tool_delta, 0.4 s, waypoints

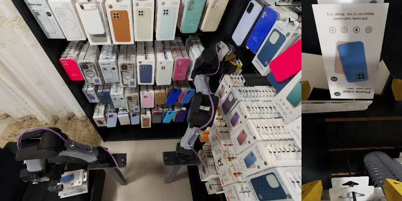R 443 471 614, 99 -11 0, 0 2 -100, 66. L -489 973 164, 3 100 -3, -18 3 98, 92. Camera 1192, 2 80 60, 100 -2 0

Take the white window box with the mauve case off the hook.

R498498499501500499501 L506499483500502500501
